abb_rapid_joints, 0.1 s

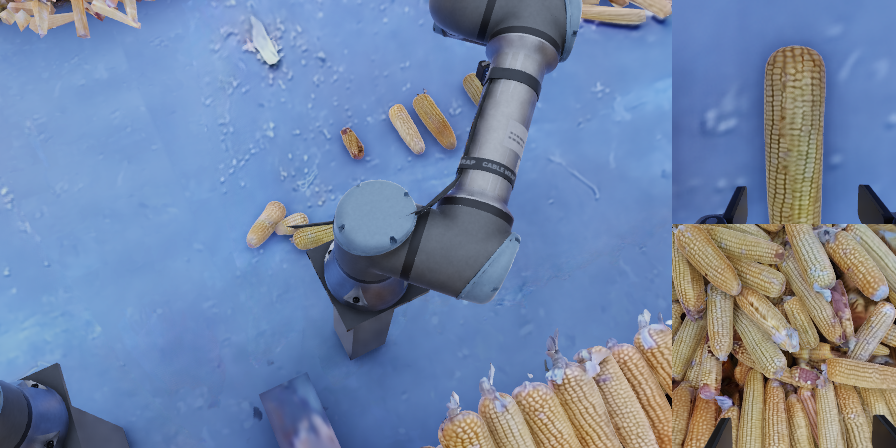R joints -73 -53 -112 -78 82 15, 368 -368 843, 46 -1 -89, 0 -100 1, 87. L joints 44 -169 -60 -41 90 -45, -446 950 118, 0 0 -100, 1 100 0, 72. Camera 327 82 1410, -40 20 -90, 44 90 0
T_ROB_R: MoveAbsJ [-72.6,-53.0,-112.4,-78.3,81.8,14.9], vmax, fine, tool0;
T_ROB_R: g_MoveTo 86.9;
T_ROB_L: MoveAbsJ [44.3,-168.7,-60.5,-40.7,89.9,-45.4], vmax, fine, tool0;
T_ROB_L: g_MoveTo 72.0;

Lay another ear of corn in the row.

T_ROB_R: g_MoveTo 87.6;
T_ROB_L: MoveAbsJ [44.2,-159.3,-66.2,-44.4,89.9,-45.5], vmax, fine, tool0;
T_ROB_L: g_MoveTo 71.5;
